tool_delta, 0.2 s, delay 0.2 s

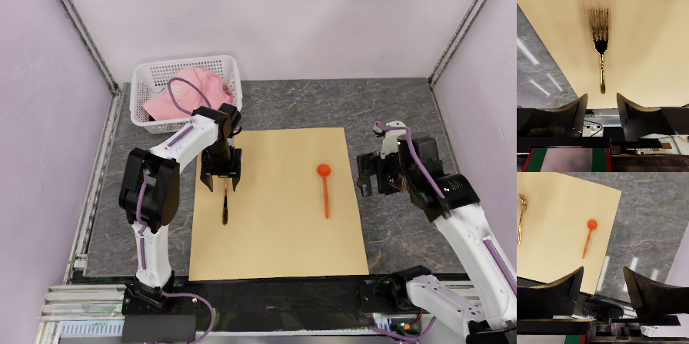R 269 753 393, -19 72 67, 96 -1 28, 81. L -120 893 444, 1 100 -6, 100 -1 0, 58. Camera 963, -2 88 48, 100 2 0

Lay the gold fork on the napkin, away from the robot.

R500500500500500500501 L477509428501541499523
